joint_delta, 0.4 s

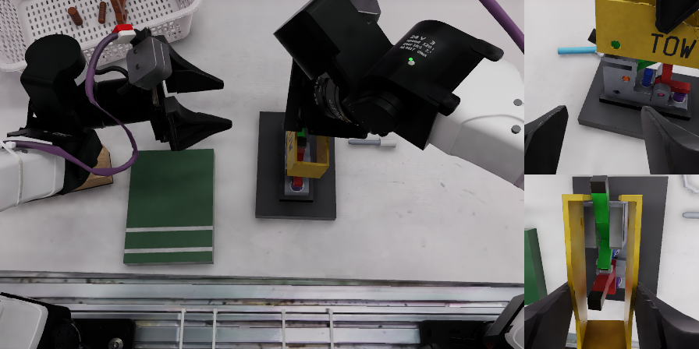R joints 47 92 81 -51 17 47, 277 -44 167, 53 13 -84, -3 -99 -17, 45. L joints -12 89 34 46 65 8, 308 82 152, 21 -97 -7, -98 -22 0, 60. Camera -3 17 690, 36 1 -93, 1 -100 -1

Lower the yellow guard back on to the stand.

R499497485517502504485 L500500500500500500499
